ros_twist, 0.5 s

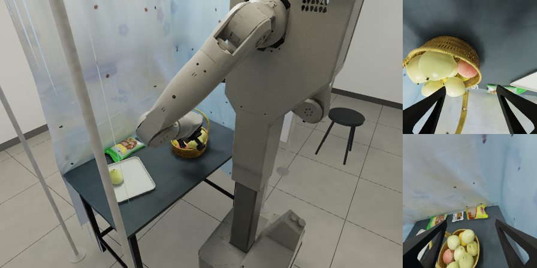R 446 -255 407, 94 -3 -34, -14 -94 -31, 89. L 390 42 143, 44 -21 -87, 18 97 -14, 89. Base. Camera -371 950 1003, 49 -67 -56, -81 -59 0

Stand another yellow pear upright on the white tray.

right_twist: {linear: {x: 0.000, y: 0.000, z: 0.000}, angular: {x: 0.00, y: 0.00, z: 0.00}}
right_gripper: {position: 0.089}
left_twist: {linear: {x: -0.020, y: -0.062, z: 0.014}, angular: {x: -0.04, y: -0.04, z: -0.24}}
left_gripper: {position: 0.090}
cmd_vel: {linear: {x: 0.000, y: 0.000}, angular: {z: 0.000}}
